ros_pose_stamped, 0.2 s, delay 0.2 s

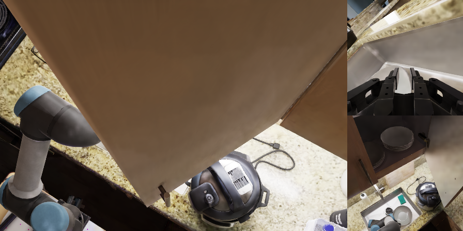R 379 -83 87, -54 -76 -36, -51 64 -58, 20. Camera 131 -411 1825, 26 15 -95, 51 -86 0
pose: {position: {x: 0.3791, y: -0.0834, z: 0.0872}, orientation: {x: 0.119, y: -0.816, z: 0.410, w: 0.389}}
gripper: {position: 0.0203}

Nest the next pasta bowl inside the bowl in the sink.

pose: {position: {x: 0.3845, y: -0.0876, z: 0.1003}, orientation: {x: 0.111, y: -0.831, z: 0.394, w: 0.377}}
gripper: {position: 0.0205}
